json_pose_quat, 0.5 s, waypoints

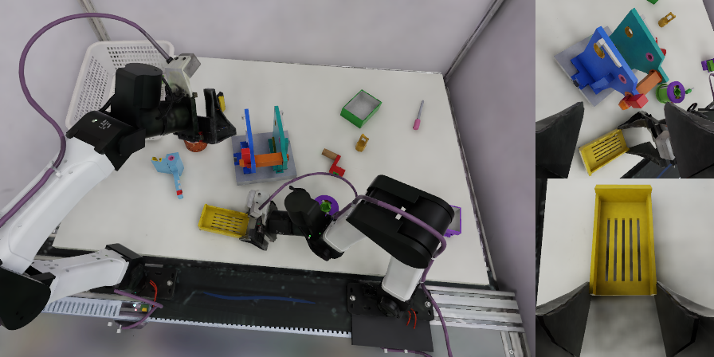R 159 51 19, 12 93 -36, 99 -12 1, 65. L 291 117 259, 63 -60 -50, -41 -80 44, 84. Camera -122 -14 829, 46 2 -89, 7 -100 1
{"right": {"position": [0.159, 0.051, 0.019], "rotation": [0.373, -0.616, -0.546, -0.428], "gripper": 0.065}, "left": {"position": [0.291, 0.117, 0.259], "rotation": [0.302, 0.860, -0.098, 0.401], "gripper": 0.084}}

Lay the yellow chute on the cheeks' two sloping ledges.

{"right": {"position": [0.158, 0.050, 0.024], "rotation": [0.374, -0.615, -0.549, -0.424], "gripper": 0.024}, "left": {"gripper": 0.085}}
